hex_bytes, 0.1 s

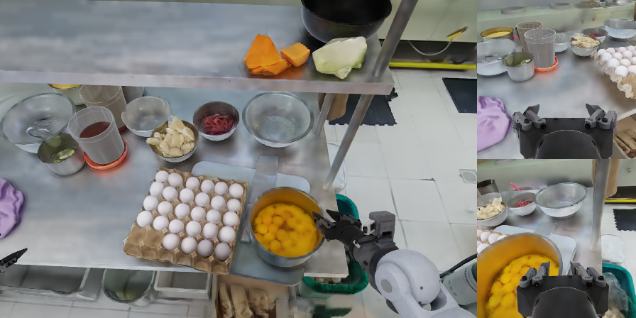R 216 738 356, -24 63 73, 97 14 20, 41. L -561 729 273, 34 58 74, 91 -1 -41, 90. Camera 882, 0 81 58, 100 0 0

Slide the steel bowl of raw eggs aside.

80180680C8047F7805FFF800800800800800800000
